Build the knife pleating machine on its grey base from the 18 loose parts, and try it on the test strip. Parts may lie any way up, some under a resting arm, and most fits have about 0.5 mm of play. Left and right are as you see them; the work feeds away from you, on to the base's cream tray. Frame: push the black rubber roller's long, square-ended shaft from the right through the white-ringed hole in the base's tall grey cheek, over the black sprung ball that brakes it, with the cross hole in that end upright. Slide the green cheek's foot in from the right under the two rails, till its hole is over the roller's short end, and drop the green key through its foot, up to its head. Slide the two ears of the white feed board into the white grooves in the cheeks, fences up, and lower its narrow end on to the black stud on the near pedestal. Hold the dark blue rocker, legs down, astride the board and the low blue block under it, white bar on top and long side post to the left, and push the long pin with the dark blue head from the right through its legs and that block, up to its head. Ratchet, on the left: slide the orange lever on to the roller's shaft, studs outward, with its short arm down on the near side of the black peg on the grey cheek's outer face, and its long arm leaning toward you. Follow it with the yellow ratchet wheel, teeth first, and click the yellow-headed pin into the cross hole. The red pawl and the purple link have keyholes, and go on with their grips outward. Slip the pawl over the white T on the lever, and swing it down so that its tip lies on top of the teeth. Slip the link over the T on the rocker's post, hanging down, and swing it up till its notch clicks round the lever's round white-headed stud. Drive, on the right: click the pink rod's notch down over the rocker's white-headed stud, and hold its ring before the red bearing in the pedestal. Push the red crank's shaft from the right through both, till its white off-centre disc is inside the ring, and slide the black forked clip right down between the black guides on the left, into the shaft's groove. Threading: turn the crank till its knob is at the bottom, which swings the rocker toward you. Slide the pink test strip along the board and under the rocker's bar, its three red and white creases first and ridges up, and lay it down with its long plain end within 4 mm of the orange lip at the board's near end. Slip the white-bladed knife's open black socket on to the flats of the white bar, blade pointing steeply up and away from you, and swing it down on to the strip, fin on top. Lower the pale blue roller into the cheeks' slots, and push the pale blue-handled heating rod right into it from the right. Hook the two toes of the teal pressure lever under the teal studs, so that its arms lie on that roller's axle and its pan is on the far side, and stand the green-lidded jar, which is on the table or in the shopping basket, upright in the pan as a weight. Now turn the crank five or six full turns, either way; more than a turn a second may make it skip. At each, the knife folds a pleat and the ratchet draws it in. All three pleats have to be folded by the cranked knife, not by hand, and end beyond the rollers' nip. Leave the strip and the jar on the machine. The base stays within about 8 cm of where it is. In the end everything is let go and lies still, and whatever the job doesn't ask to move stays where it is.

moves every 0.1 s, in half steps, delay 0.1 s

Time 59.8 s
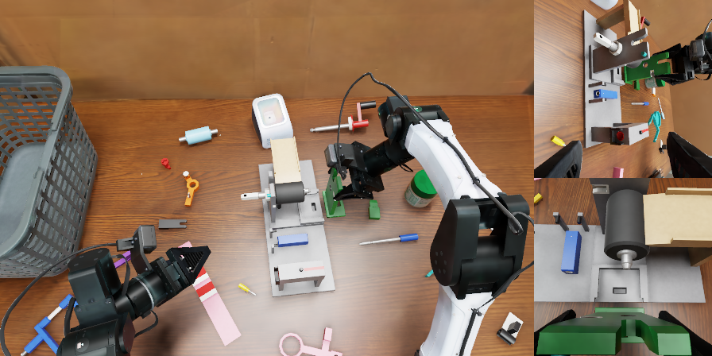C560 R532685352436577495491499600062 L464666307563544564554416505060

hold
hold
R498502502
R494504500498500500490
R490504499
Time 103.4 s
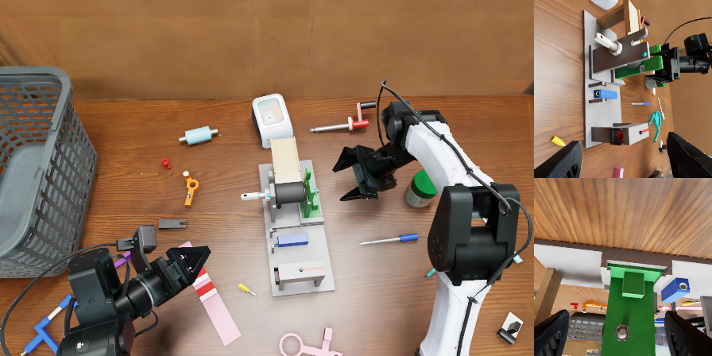C560 R539692359439580498520512403071 L464666307563544564554416505060

R565460549539472478500
R556466545535476480500
R565474547537474478500
R570478540535472474500
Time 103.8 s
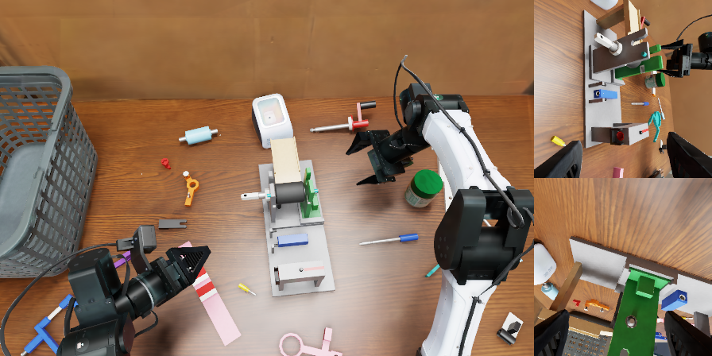C560 R546685364445583504530525408071 L464666307563544564554416505060

R560484537529476478500
R568484538531474474500
R576488538533470472500
R590490541536466466500
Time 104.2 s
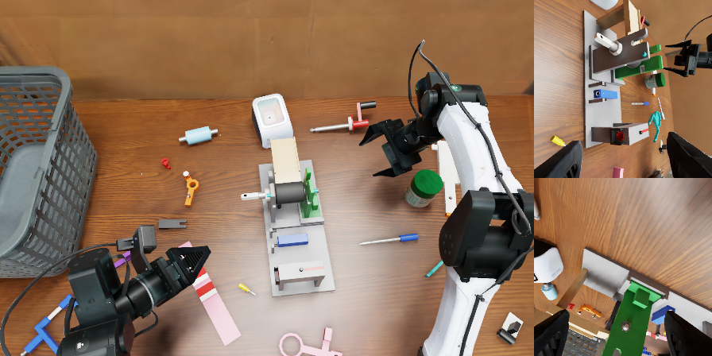C560 R555681368452587510542534416071 L464666307563544564554416505060

R600492541536464462500
R604502536534462460500
R604510536532460458500
R576512528524468467500
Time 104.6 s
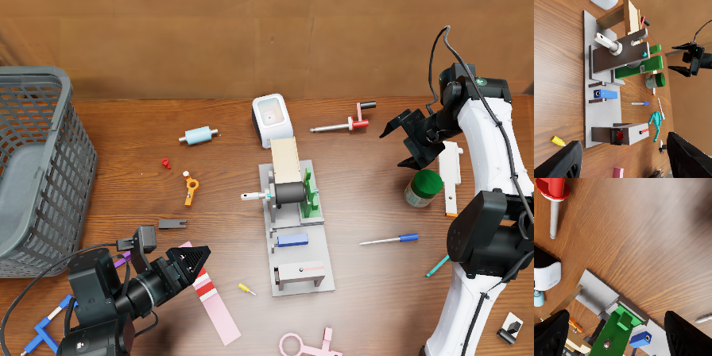C560 R570680372463591518559539429071 L464666307563544564554416505060

R576518530522468467500
R582520532522468465500
R574520528520474469500
R581526526518474467500
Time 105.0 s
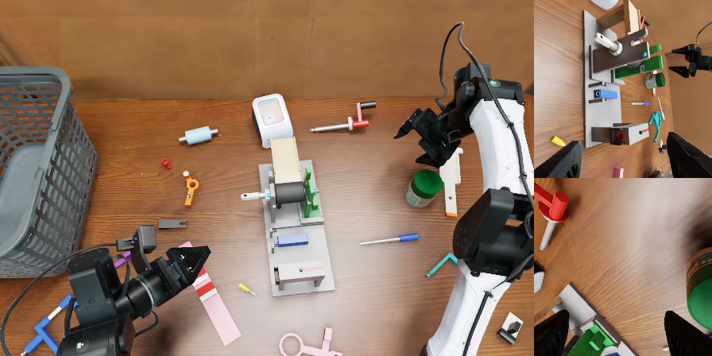C560 R580683376472593524572537442071 L464666307563544564554416505060

R583534522516472465500
R573538514510474467500
R581550508506472466500
R585558507506472464500
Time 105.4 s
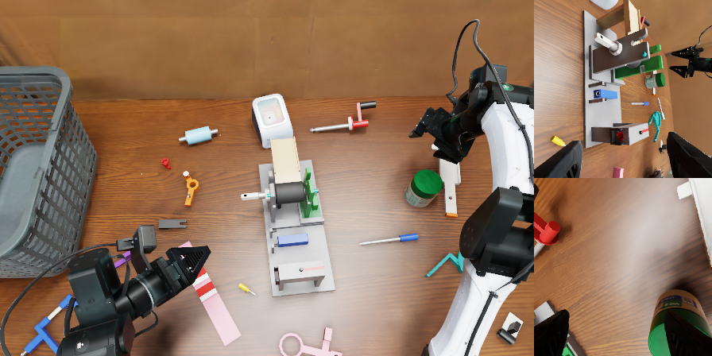C560 R590685379481593530583532454071 L464666307563544564554416505060

R578558506504474466500
R582562500500474464500
R582558500500474464500
R578556498500474466500
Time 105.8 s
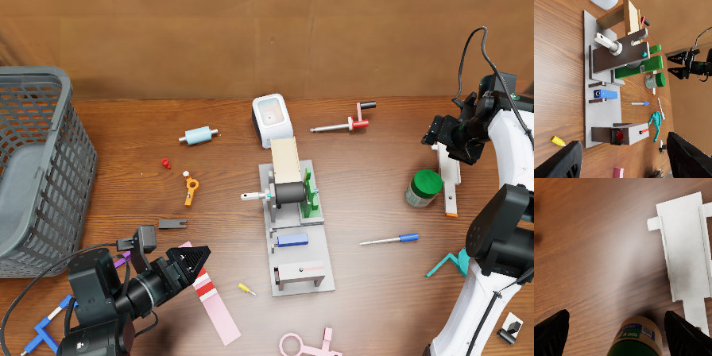C560 R601691381491594533591521465071 L464666307563544564554416505060

R560544495497480474500
R550538493495482476500
R544534498497484478500
R544534498499486480500
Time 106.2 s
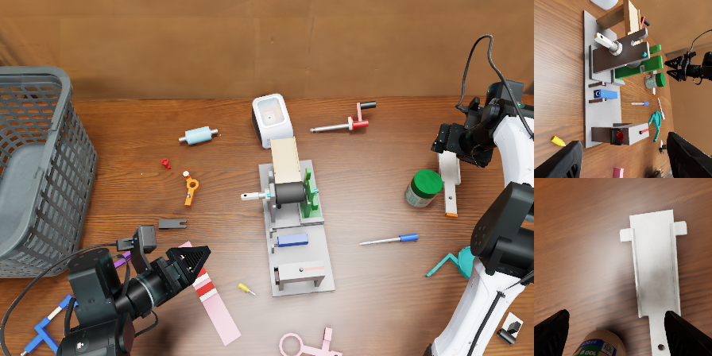C560 R608695380497594534596512473071 L464666307563544564554416505060

R544534496497488482500
R540532494495490484500
R536528496497492484500
R532530496497492484500
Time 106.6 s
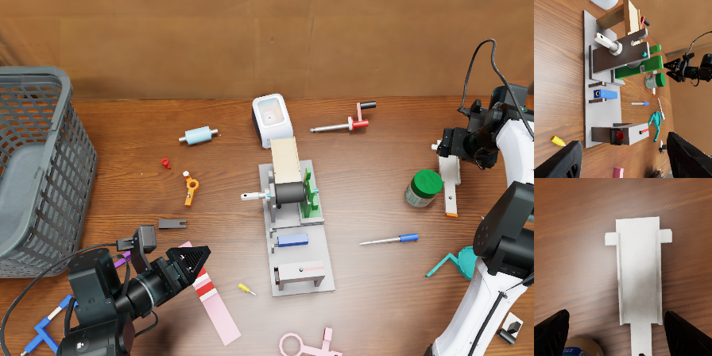C560 R612697380501594535597507477071 L464666307563544564554416505060

R532528494495492486500
R534524496495492486500
R530520498497494488500
R524520501497496490500
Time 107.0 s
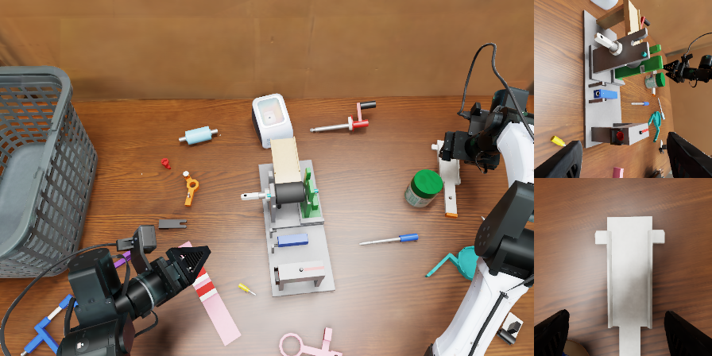C560 R614699379503594534598504480071 L464666307563544564554416505060

R518518501498498492500
R516518499496498492500
R516518499496498492500
R516518499498498494500
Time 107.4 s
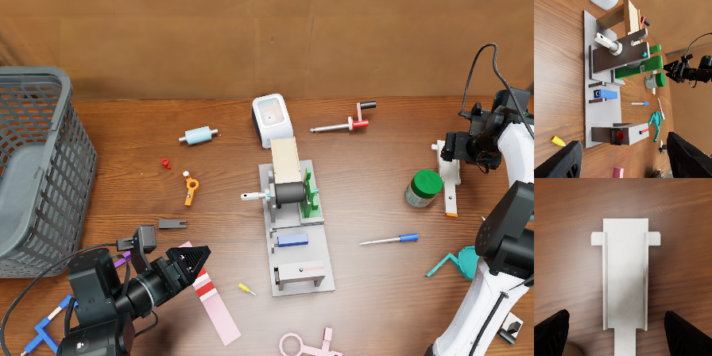C560 R615700379504594534598502481071 L464666307563544564554416505060

R514514501
R510506499
R506502500
hold
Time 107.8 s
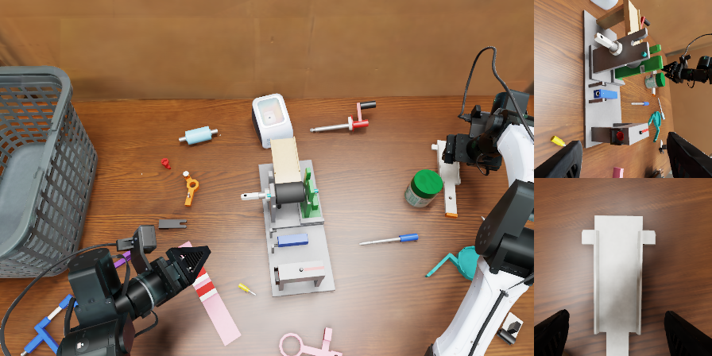C560 R617701379506594533598500482071 L464666307563544564554416505060

hold
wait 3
R497520512
R495536520
R493542518
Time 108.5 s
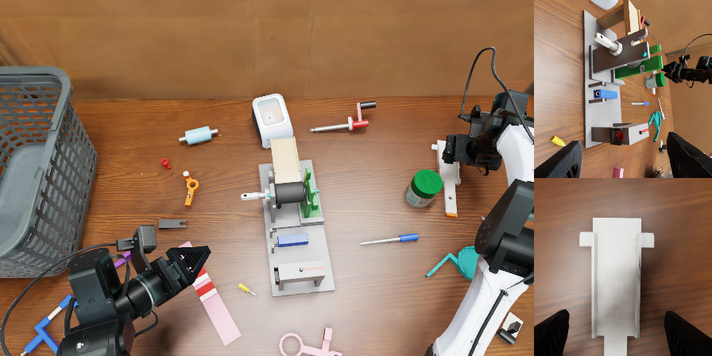C560 R617704381506594534598500482071 L464666307563544564554416505060

R491540517
R495526518
R495516520
R495510518
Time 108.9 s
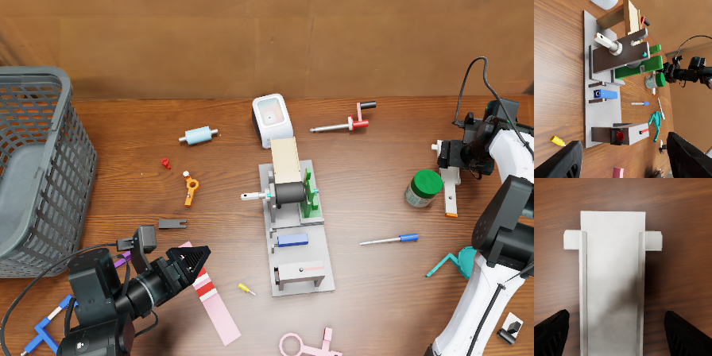C560 R618712381506595532598500482071 L464666307563544564554416505060

R495504518
R495500522
R495498522
R493502522
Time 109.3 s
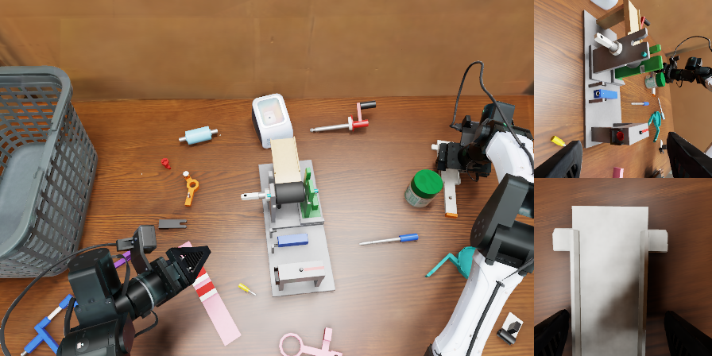C560 R618715382506595531598500482071 L464666307563544564554416505060

R493502520
R493500518
R491500515
R489500513
